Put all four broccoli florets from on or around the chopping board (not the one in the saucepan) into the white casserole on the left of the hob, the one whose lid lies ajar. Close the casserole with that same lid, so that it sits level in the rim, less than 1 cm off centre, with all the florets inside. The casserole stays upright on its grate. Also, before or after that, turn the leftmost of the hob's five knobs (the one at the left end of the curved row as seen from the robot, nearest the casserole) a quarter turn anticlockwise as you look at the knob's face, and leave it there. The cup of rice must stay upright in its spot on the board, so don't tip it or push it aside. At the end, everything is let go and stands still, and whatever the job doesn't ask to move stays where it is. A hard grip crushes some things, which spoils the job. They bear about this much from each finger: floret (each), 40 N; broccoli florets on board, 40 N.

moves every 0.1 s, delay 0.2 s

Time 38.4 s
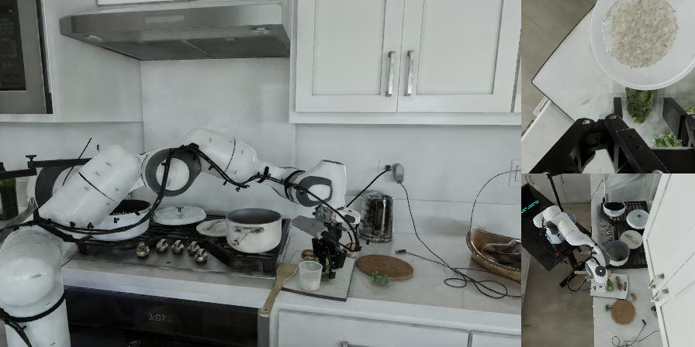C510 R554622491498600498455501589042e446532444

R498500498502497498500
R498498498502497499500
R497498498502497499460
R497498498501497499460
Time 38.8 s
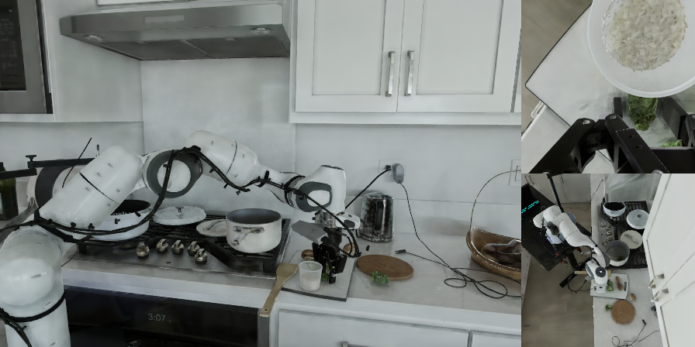C510 R554625491499600499455501589042e446533444

R495499498501497500461
R494499498501498500470
R495500498501499500479
R496500499500500501482
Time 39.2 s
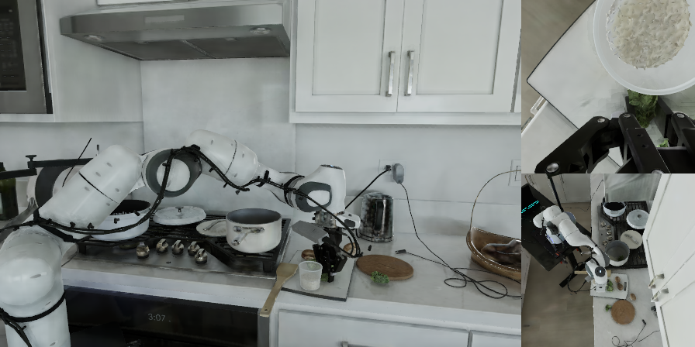C510 R554625491500600499452501588019e446532444

R498500499500500501482
R500501501500500500482
R500501501
hold
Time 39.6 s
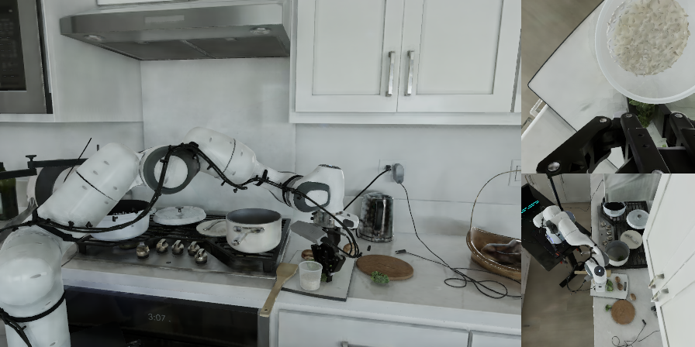C510 R553624490500600500452500588018e445530443

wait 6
R501493501
R502485501
R503466502
R504449503
R494437505500497502490
R486432507500493502490
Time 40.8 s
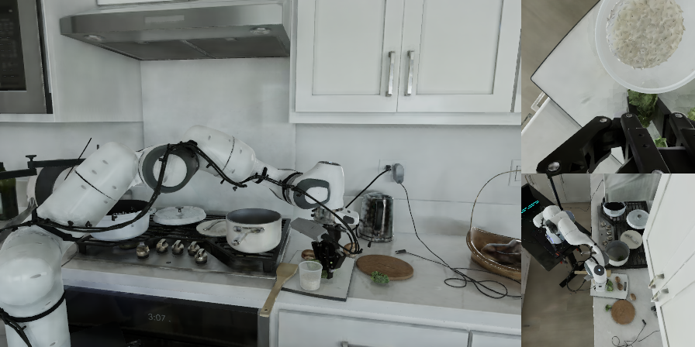C510 R554618491501600501452500587018e444528443

R471429512501487502490
R458428515502482502490
R444432519502479501490
R432437519501477501490
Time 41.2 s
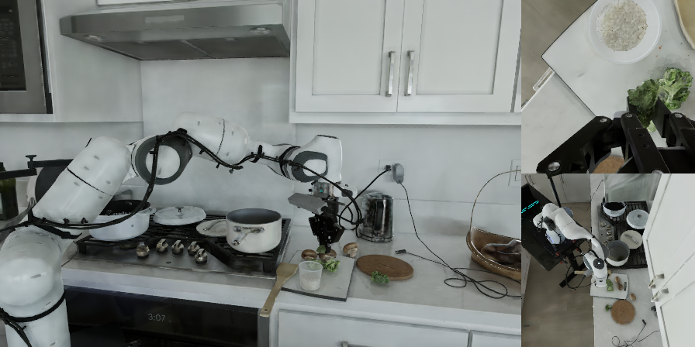C510 R551600495501600503445498583018e440523441

R419451520501475501490
R411463520501473501490
R405477520501472501490
R404487520502472501490
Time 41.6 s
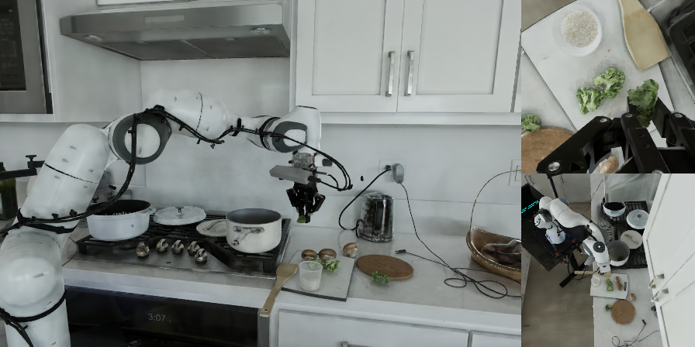C510 R530578506501600509424495565017e427510438

R405496521503473500490
R406501523504475499490
R407503524504476499490
R408503524505476499490
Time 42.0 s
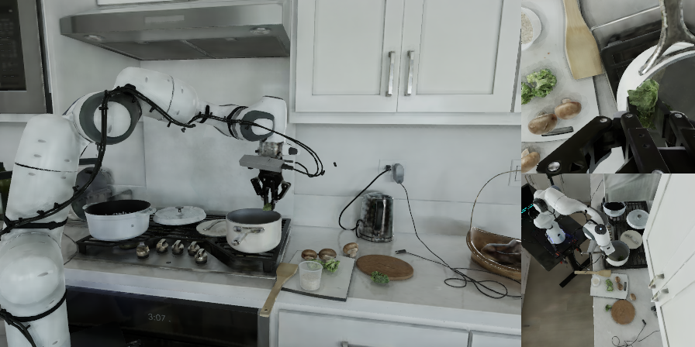C510 R506574514497599510410493544017e413500433

R409502525505476499490
R411501525505476499490
R413500526505476499490
R414500528506476499490
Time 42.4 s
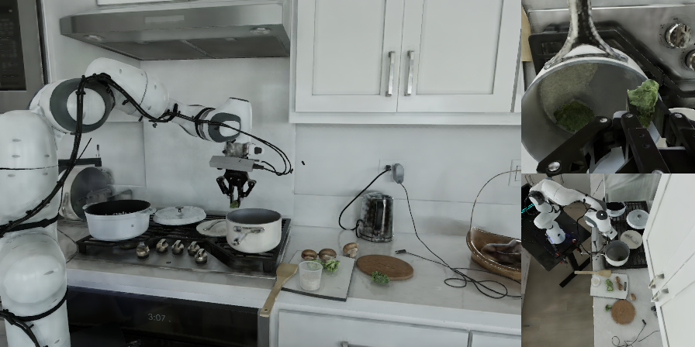C510 R473575526494599513402492515017e399495427

R415499529506477500490
R416499530506477500490
R417498531506477500490
R417498532506476500490
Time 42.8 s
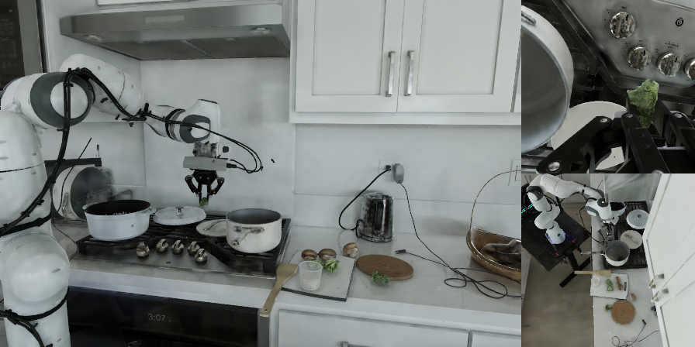C510 R449575534491598515401492493017e390493424

R417498533506476500490
R417498534506476500490
R418498535506476500490
R418497536506476500490
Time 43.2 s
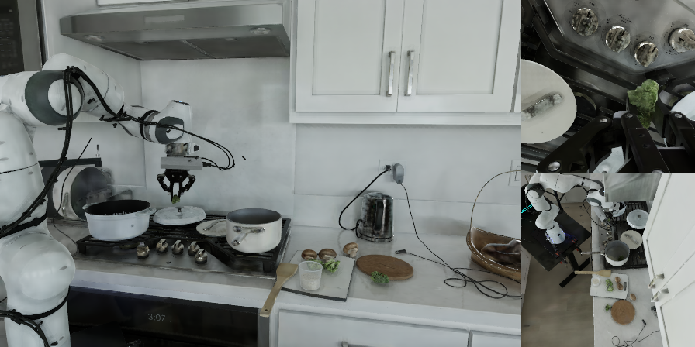C510 R418575545487598517407494464017e384492422

R418497538506476501490
R418498541506476501490
R418498544505476502490
R418498547505476503490
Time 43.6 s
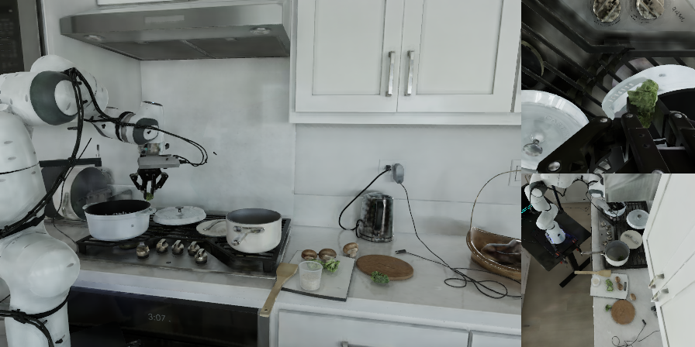C510 R394575552485597518417497445017e382492424

R426503547504477503490
R435509546504478502490
R450520542503483501490
R460528539502488501490
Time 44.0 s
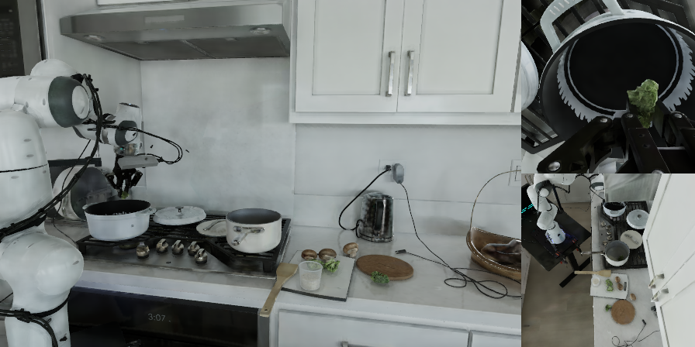C510 R365576562479596518435500424017e383494431

R469541536501493501490
R474551534501496501490
R479559532
R482564529
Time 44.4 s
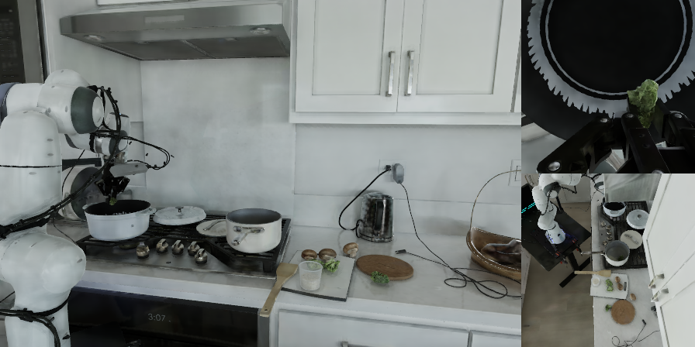C510 R353587568477596517444502417017e385497442

R485561526
R488556523
R493541519500503501490
R497529516500503500490
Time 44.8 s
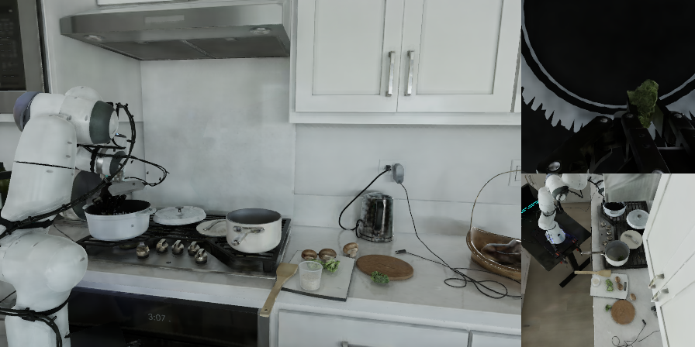C510 R347604573476596517446501416017e388502451

R501515514500503500490
R503505513500504499490
R504500512500504499490
R504499512500503499490
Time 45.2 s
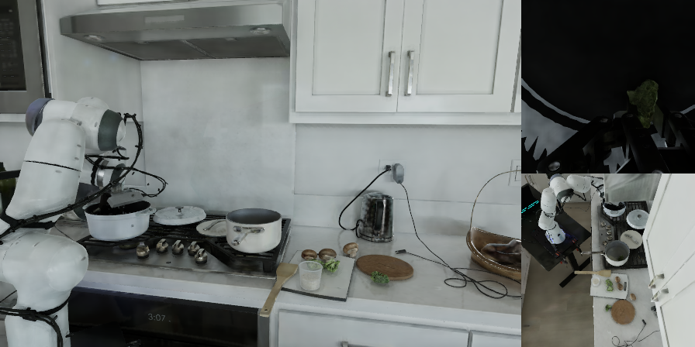C510 R345613574475595516446500416017e389506457

R504500512500503499518
R505500511500503499518
R503501510500503500518
R501502507500502500516
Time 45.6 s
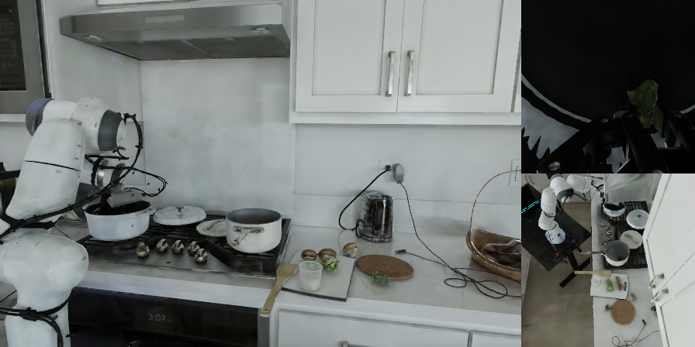C510 R345613576476596517445501417018e389506458

R500502504500501500508
R500502502
R499500500
hold
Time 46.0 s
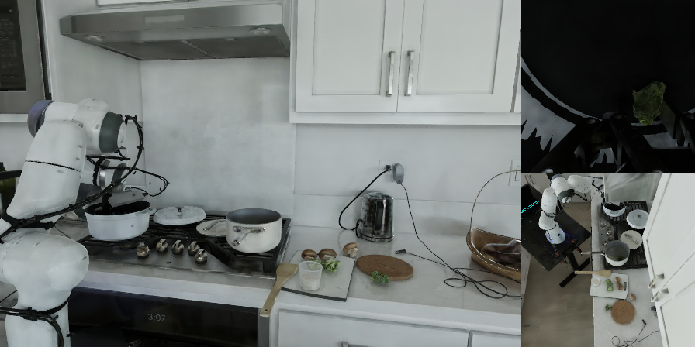C510 R346613577477596518443501418035e389507459

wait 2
R501499498
R501499498
R501499498
R501499498
R501499498
R501499498
R501499498
R501499498
R501499498
hold
R501500498
R501501498
hold
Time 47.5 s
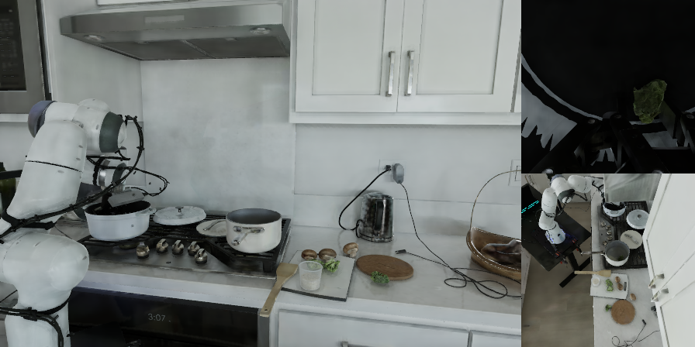C510 R345613578477596518443501418035e389507459

hold
hold
hold
hold
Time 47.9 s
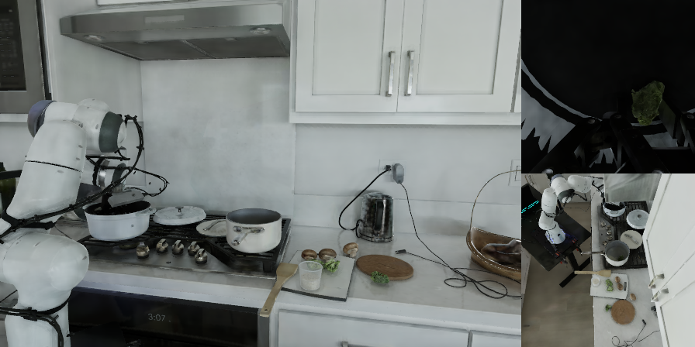C510 R346613577477596518443501418035e389507458

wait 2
R501493499
R502486498
R507467494
R510450489
R516431482
R520418478498498501500
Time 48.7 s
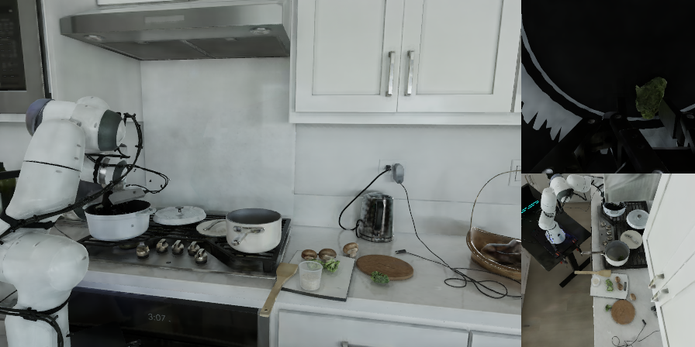C510 R348607578478595520442503419035e388504455

R530421475497500502500
R537429473497503502500
R551450471497512503500
R562467470496520503500
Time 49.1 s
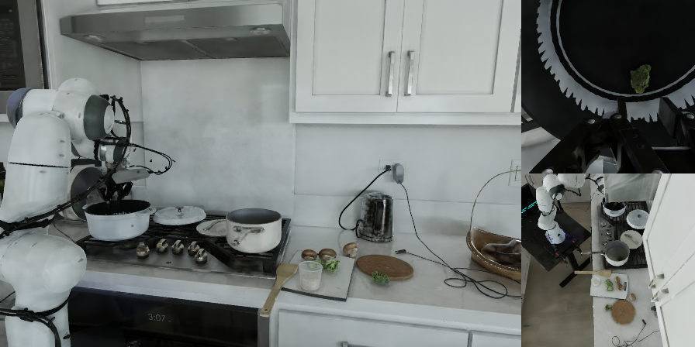C510 R356587573479596520440503420035e387499444

R574485467496526504506
R580495465495530504507
R582499464495531504508
R582499464495532504500
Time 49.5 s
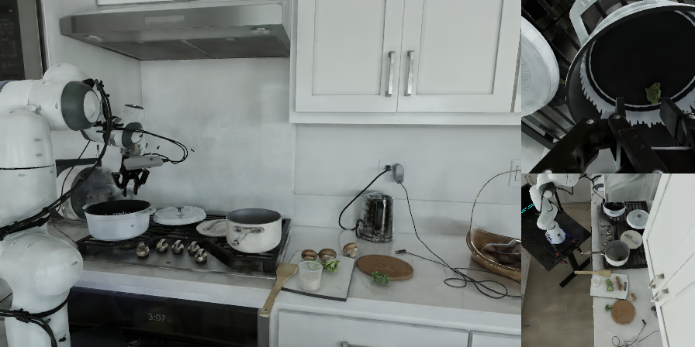C510 R377576566482596522425502434039e385494433

R581499464496532504505
R579498465496532505500
R579498466497532505500
R579498468497532505500
